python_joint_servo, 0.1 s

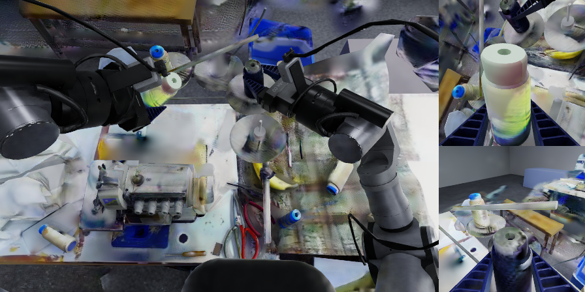R joints -45 -36 9 -101 -67 49 -107, 570 -49 351, 67 72 -17, 74 -68 0, 45. L joints -94 88 -53 -106 107 66 115, 457 151 433, 49 -48 -72, -87 -35 -36, 49. Camera 150 -1 938, 36 5 -93, 2 -100 -4
right.servo_j([-0.778, -0.624, 0.152, -1.771, -1.169, 0.854, -1.867])
right.gripper.move(0.045)
left.servo_j([-1.646, 1.543, -0.918, -1.853, 1.872, 1.149, 2.001])
left.gripper.move(0.049)

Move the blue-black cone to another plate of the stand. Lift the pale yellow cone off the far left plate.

right.servo_j([-0.772, -0.620, 0.153, -1.775, -1.166, 0.852, -1.866])
right.gripper.move(0.000)
left.servo_j([-1.646, 1.542, -0.918, -1.852, 1.872, 1.150, 2.001])
left.gripper.move(0.008)
